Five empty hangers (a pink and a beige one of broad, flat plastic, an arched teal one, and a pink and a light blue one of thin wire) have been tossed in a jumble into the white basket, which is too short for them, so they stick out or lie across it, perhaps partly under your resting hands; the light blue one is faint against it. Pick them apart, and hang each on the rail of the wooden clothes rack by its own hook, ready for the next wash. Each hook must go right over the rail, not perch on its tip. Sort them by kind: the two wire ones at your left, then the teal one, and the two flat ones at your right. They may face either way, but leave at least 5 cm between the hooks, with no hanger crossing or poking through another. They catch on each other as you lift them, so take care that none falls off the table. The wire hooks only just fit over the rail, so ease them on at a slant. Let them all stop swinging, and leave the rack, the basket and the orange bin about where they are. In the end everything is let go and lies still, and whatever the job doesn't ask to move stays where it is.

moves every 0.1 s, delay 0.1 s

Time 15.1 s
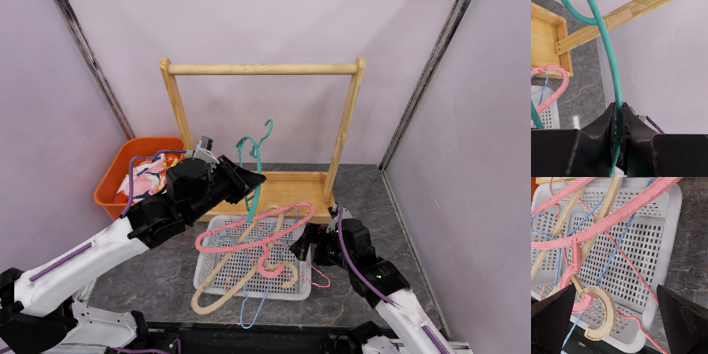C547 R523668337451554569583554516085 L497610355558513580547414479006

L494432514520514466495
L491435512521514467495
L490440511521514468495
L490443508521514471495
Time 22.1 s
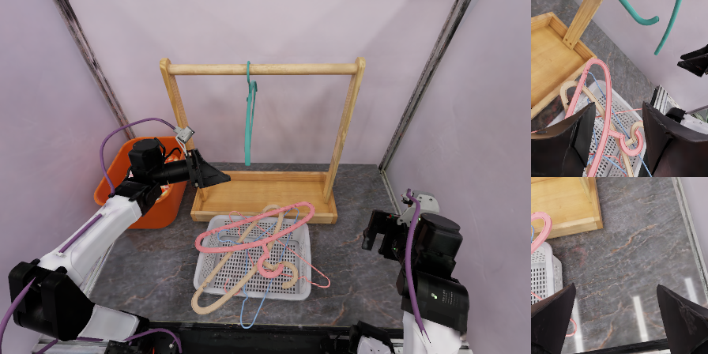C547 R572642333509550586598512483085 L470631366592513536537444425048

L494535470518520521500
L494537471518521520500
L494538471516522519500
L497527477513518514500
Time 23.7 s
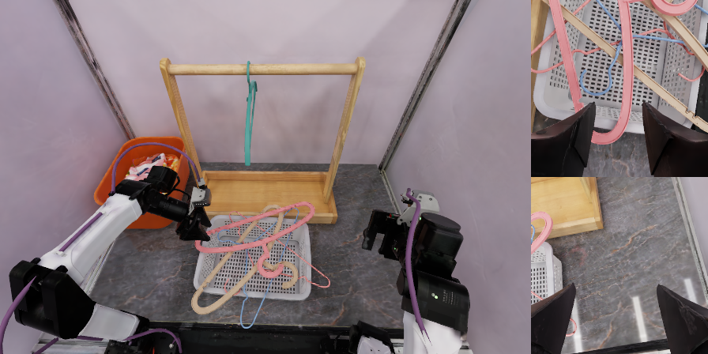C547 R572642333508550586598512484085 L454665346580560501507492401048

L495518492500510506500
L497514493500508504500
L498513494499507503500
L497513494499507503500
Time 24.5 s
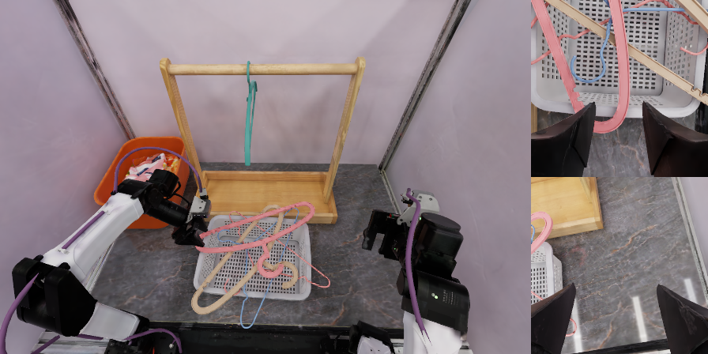C547 R572642333508550586598512484085 L450668344575567496497498400048

L500512495498506501500
L501510496498505501500
L501510496497503500500
L501510496496503500500
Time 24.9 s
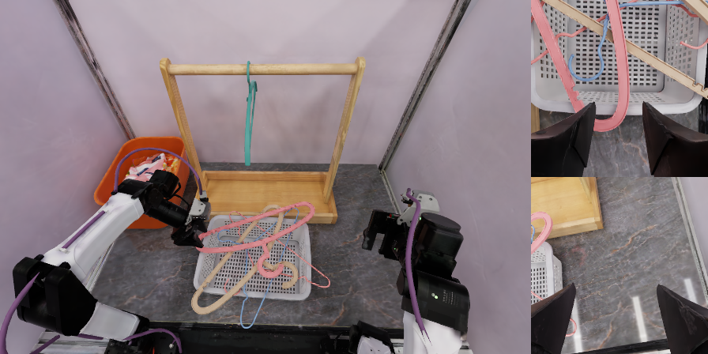C547 R572642333508550586598512484085 L450669344574567495494500400048

L501509496496503500500
L502508497496502500500
L502505497497501500500
L502502497
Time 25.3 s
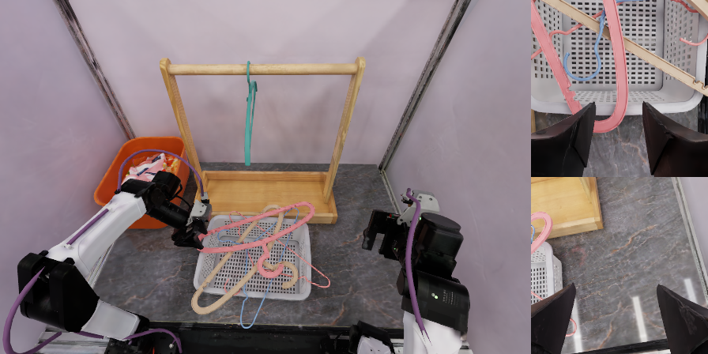C547 R572642333508550586598512484085 L450671344573568492493496400048

L502499498
L502499499
L502498500
L502498500
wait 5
L506507502502500498500
L510515505504499498500
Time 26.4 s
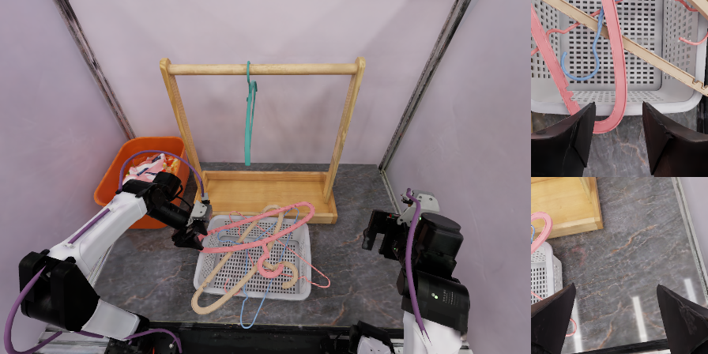C547 R572642333508550586598512484085 L450672343573568492493496400048

L512524503504499498500
L511525503504499498500
L509521505504499498500
L507517506504499499500
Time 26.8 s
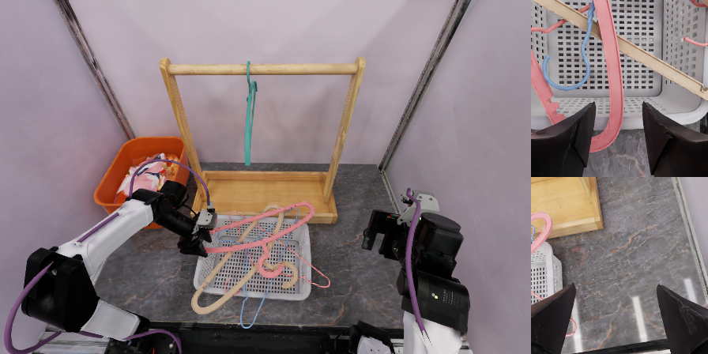C547 R572642333508550586598512484085 L452682341573568490492494401048

L507514505504499499500
L506515503502499500500
L502510502
L499504502501499499500
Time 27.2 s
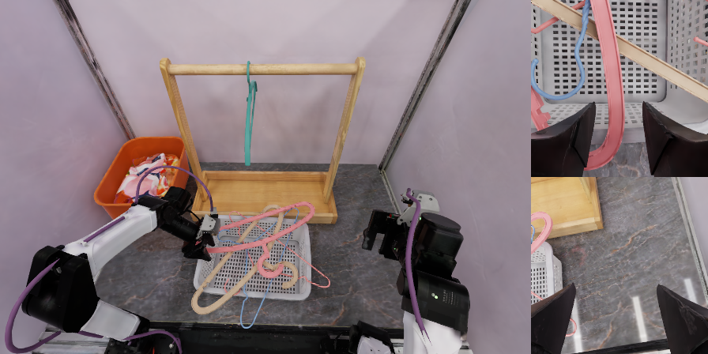C547 R572642333508550586598512484085 L454686341573568490492494401048

L498501503501499499460
L499500502501499500460
L499500502501500500466
L499500502501500500486
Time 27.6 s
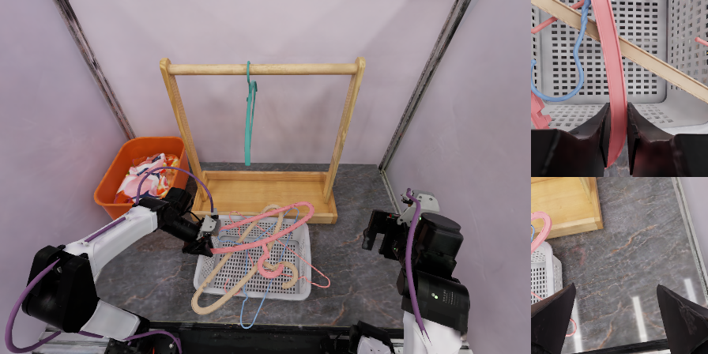C547 R572642333508550586598512484085 L454686341573567490492494401015

L499500502501500500486
L499500502501500500486
L499492500
L500484497500499501490
L499477496
L499470496500499501490
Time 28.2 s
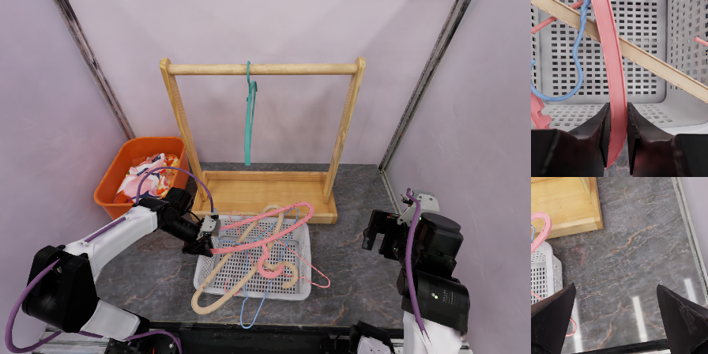C547 R572642333508550586598512484085 L453685340573568489492493401015

L499462498
L499457498501499500490
L499456501
L499457502502500500490
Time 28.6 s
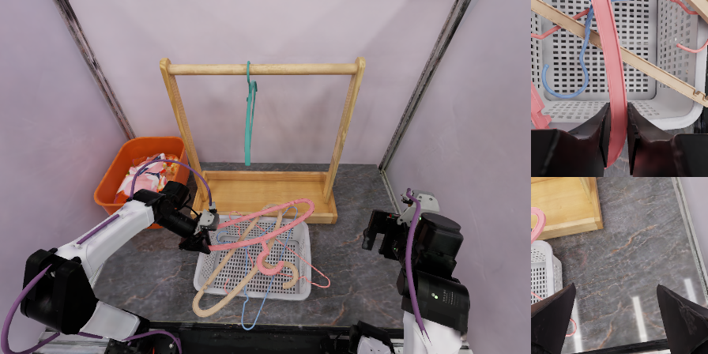C547 R572642333508550586598512484085 L453676340573568489492492401015

L499465502503500499490
L500472503503500499490
L499483502
L500487502
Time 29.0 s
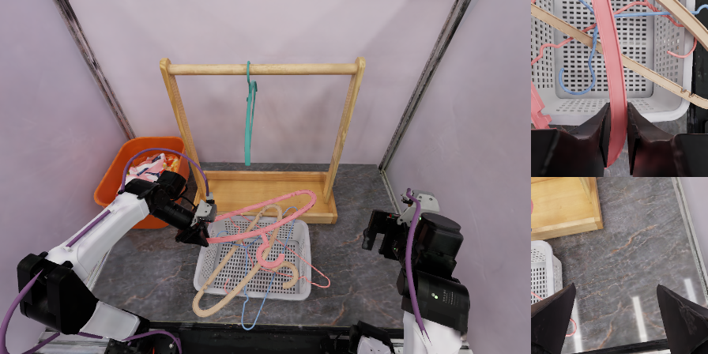C547 R572642333508550586598512484085 L453668340573568489492493401015

L500490503
L500491504
L500491505503500499490
L501491505503500499490
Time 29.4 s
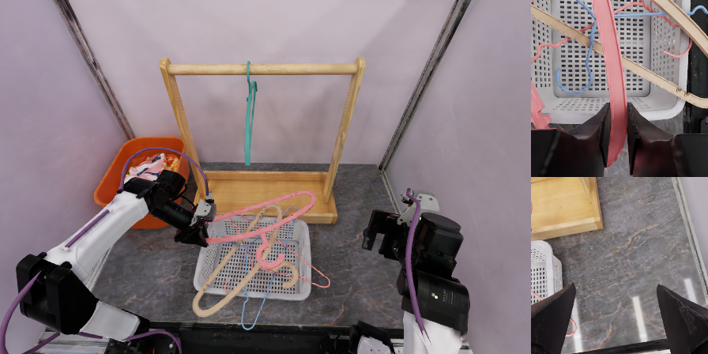C547 R572642333508550586598512484085 L453668340573568489492492401015

L501493505503500499490
L501496503
L500499501
hold
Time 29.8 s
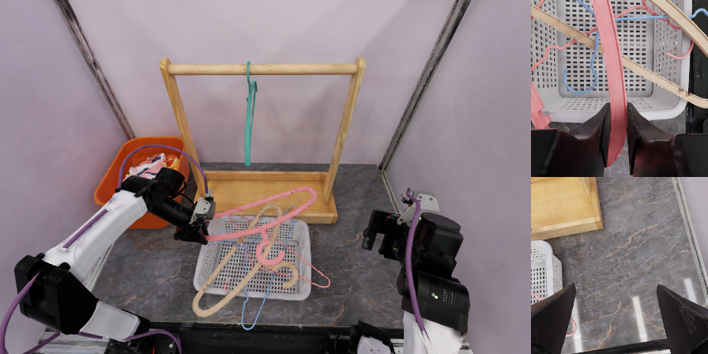C547 R572642333508550586598512484085 L453666341573568491492495400015

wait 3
L513488505500496495490
L526477509499491490490
L539467512497487486490
L548461511495484484490
L552455512494481483490
L553450515493478483490
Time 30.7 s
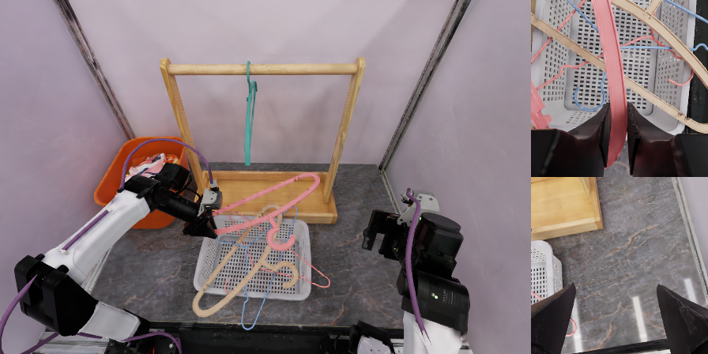C547 R572642333508550586598512484085 L464660344579561497504490401015

L556447517491477482490
L558447520490476482490
L559446521489476481490
L559447522489475481490
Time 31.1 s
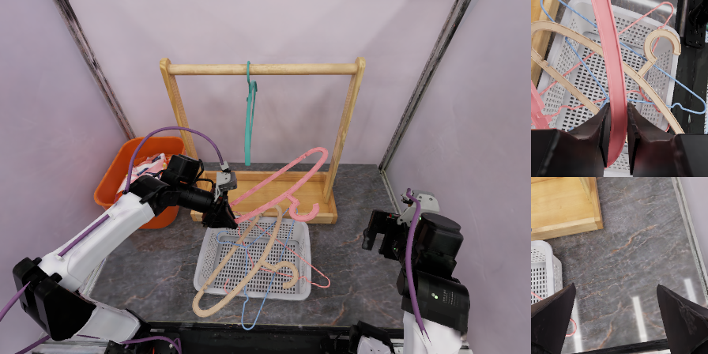C547 R572642333508550586598512484085 L483645344588547507520477405015

L557449523488475481490
L555449524489476481490
L551448524490477480490
L549447525491478478490
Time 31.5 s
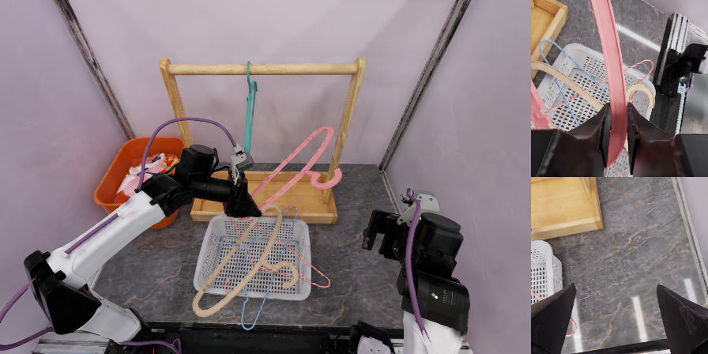C547 R572642333508550586598512484085 L499633346592536516530461413015

L546447524491479477490
L545446524491481476490
L543445525491482475490
L542444525492483474490
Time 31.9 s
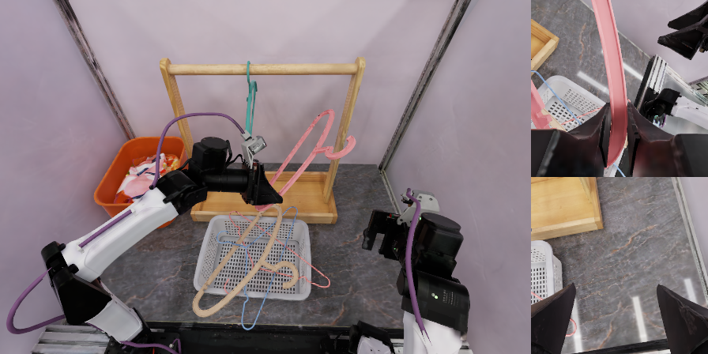C547 R572642333508550586598512484085 L510624348594526523534448422015

L539445525492483473490
L538445524492484472490
L535445523492484471490
L533445522492484470490
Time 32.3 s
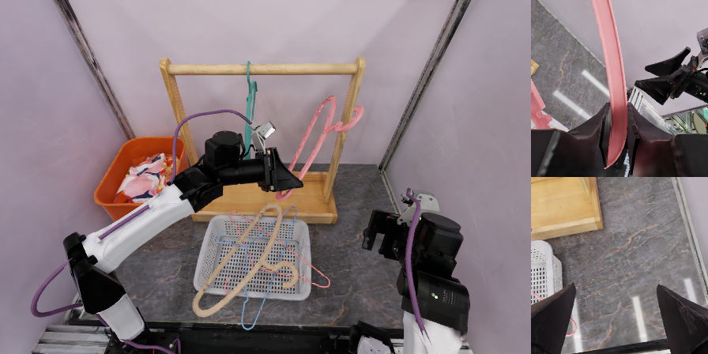C547 R572642333508550586598512484085 L523615352594513531531433432015

L530445520492483469490
L528445518492483468490
L526444516492482467490
L523444514492482467490
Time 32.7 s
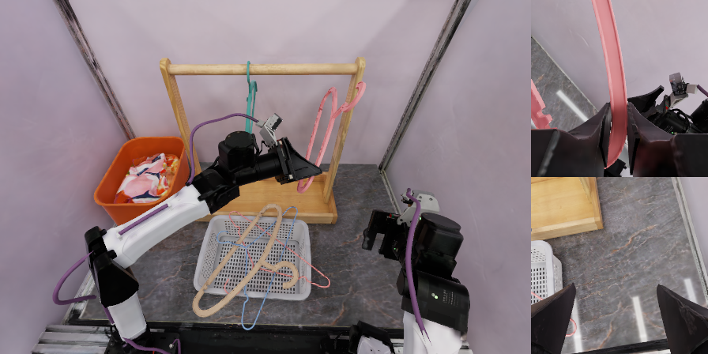C547 R572642333508550586598512484085 L533607355592499540524421443015

L521444512491482466490
L518445510491482465490
L517450510491483466490
L517455509491485467490
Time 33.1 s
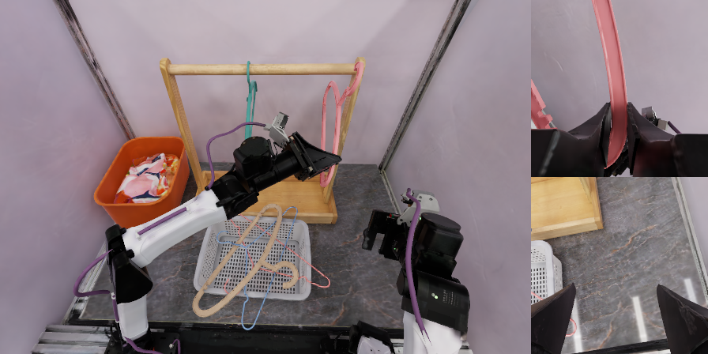C547 R572642333508550586598512484085 L545598356584483552510412454015

L511467522494489474490
L504478535497493480490
L496486539500494486490
L491489538501494489490
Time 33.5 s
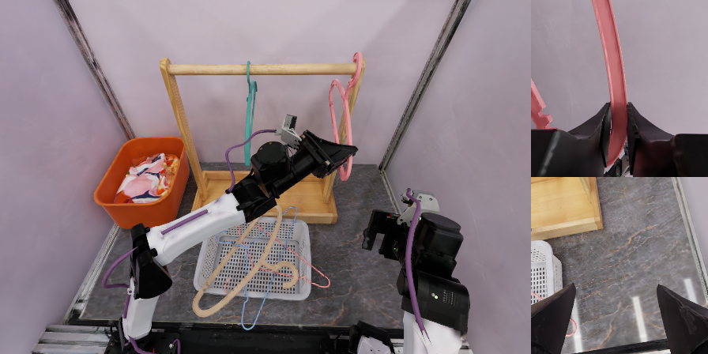C547 R572642333508550586598512484085 L550596362579477556503409459015

L490489527502496490490
L493486514503498490490
L495485509503499490490
L496487509503499490490
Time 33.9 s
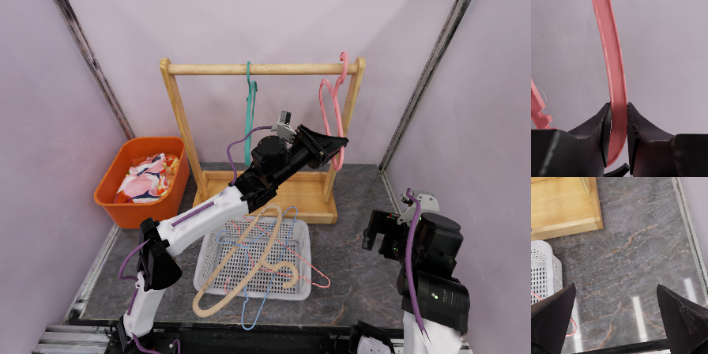C547 R572642333508550586598512484085 L549599370577477559504408460015

L498491510503499491490
L497493513502498492490
L496493513502497492490
L496490509502497492490
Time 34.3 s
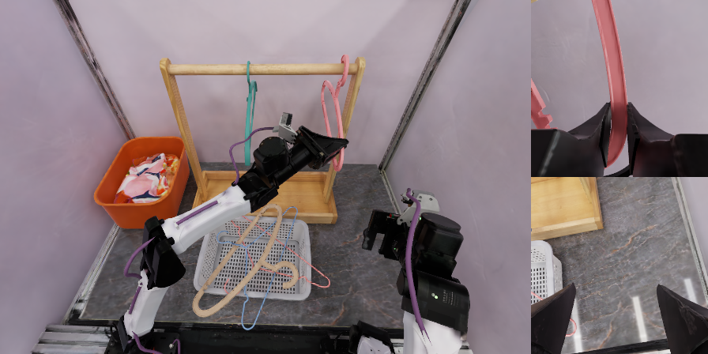C547 R572642333508550586598512484085 L550603373578478559504408460015

L496488505502498492490
L496488503502498492490
L497490503502498493490
L497493505501497493490
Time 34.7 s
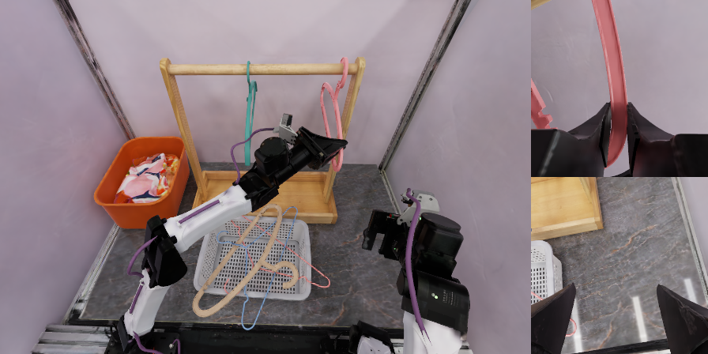C547 R572642333508550586598512484085 L550603374578478559504408461015

L497494505501497493490
L497494505501497493490
L497494505501497494490
L497494505501497494490
L497495505501497494490
L497495505501497494490
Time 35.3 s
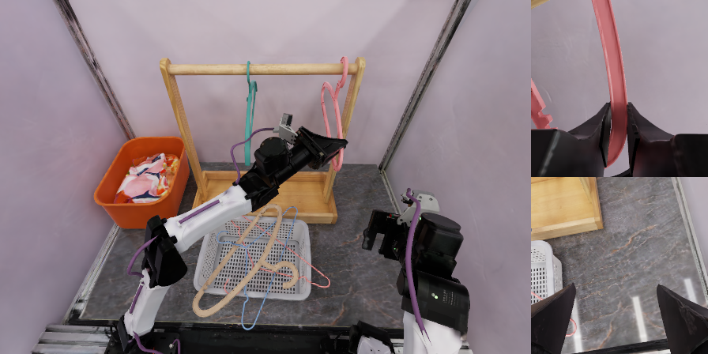C547 R572642333508550586598512484085 L550603374578476558502408460015

L497496505501497495490
L498498504500497497490
L498498503
L499499502
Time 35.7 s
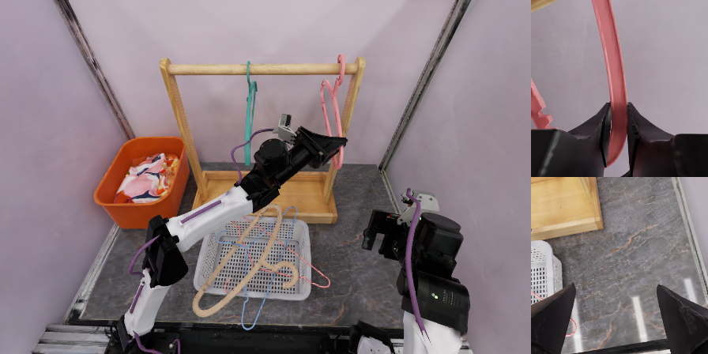C547 R572642333508550586598512484085 L549602375576474560500408460015

hold
hold
hold
hold
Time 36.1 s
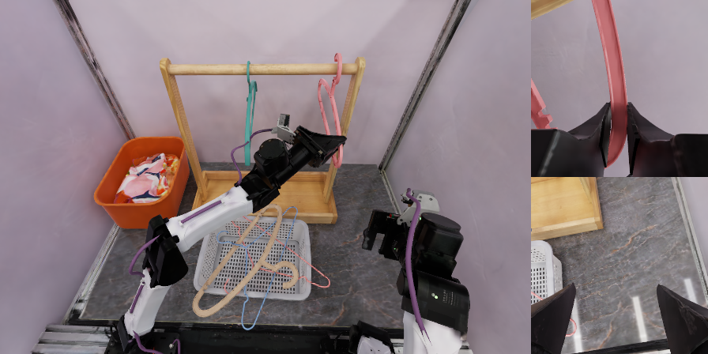C547 R572642333508550586598512484085 L549602375575473561500408460015

hold
hold
hold
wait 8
L500498498
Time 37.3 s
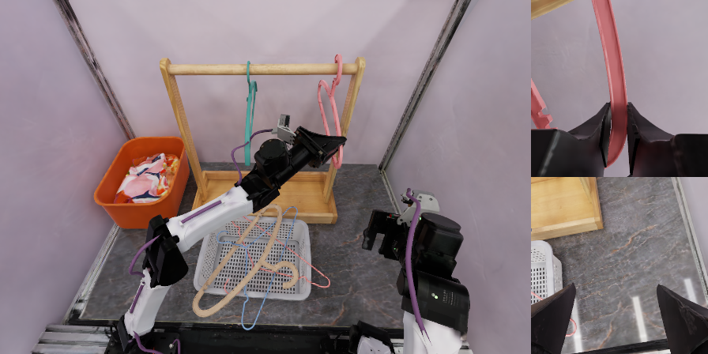C547 R572642333508550586598512484085 L549602375575474561500408461015

L500498499
L500498499
L500498499501501500540
L500498499501501499540
L500498499501501499540
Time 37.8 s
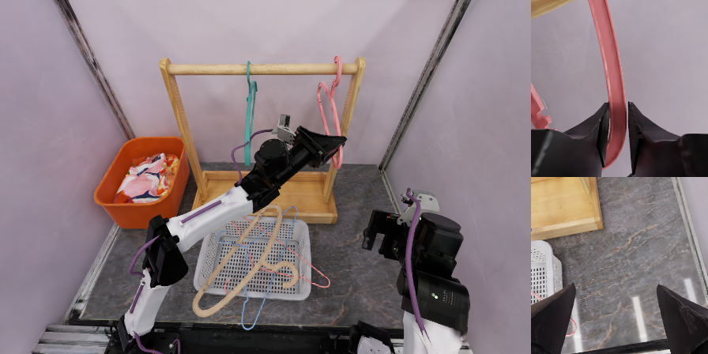C547 R572642333508550586598512484085 L549602375575474561500408461052

L500498499501500499509
L500498499501500500506
L500499500
hold
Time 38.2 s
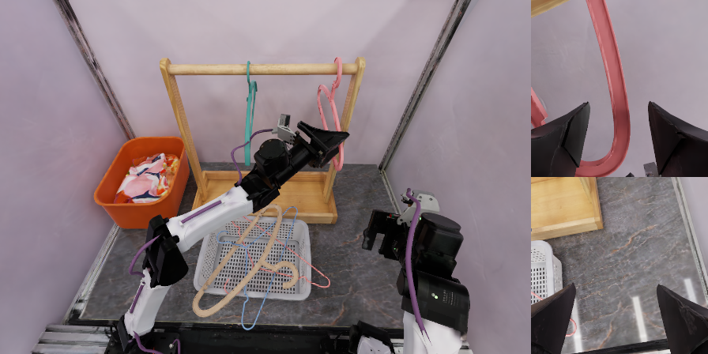C547 R572642333508550586598512484085 L549602375575473560500408460060

hold
hold
L490489496502500498500
L480477491503501496500
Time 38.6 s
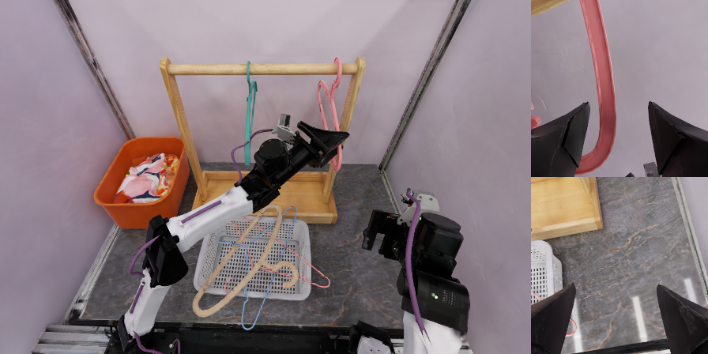C547 R572642333508550586598512484085 L549602375575473560499408460060

L476479491503501496500
L472480491502501496500
L470478490504500497500
L470480490504499498500
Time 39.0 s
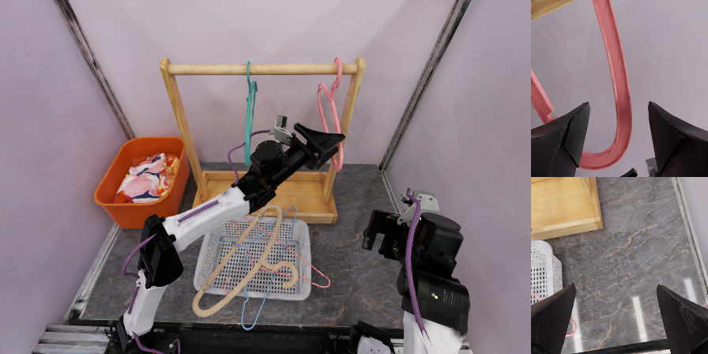C547 R572642333508550586598512484085 L546603375576473560500409459060

L474489484503500503486
L477498478502500508486
L483499472503501512490
L488498467503501514500
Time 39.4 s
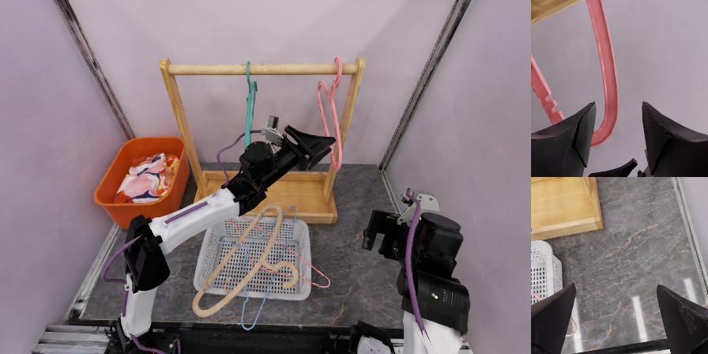C547 R572642333508550586598512484085 L540604372577476559505410458047

L489499468503500516500
L490505467503499517500
L487515468502498520500
L483522470503497523500
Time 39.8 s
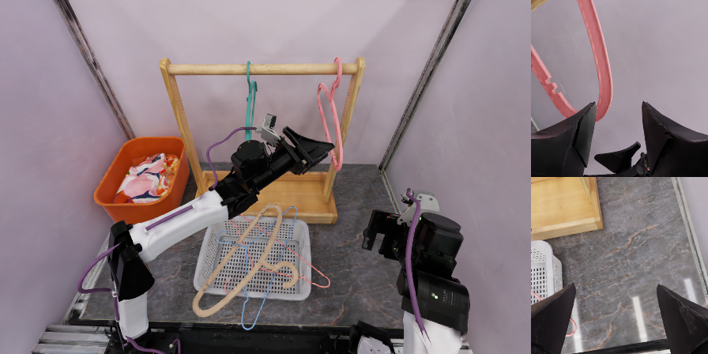C547 R572642333508550586598512484085 L538602363580483557515413453047

L476531473503496525500
L471536474503496526500
L473532480502496521500
L470533486502496520500
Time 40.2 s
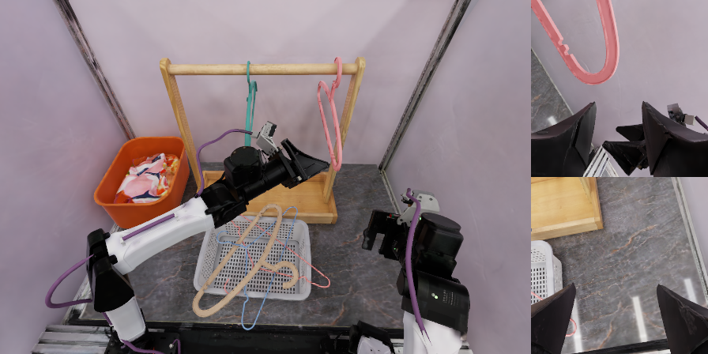C547 R572642333508550586598512484085 L531610356582498557533420449047

L467535489501495519500
L462541490501495521500
L458541490501495521500
L457537490502495520500
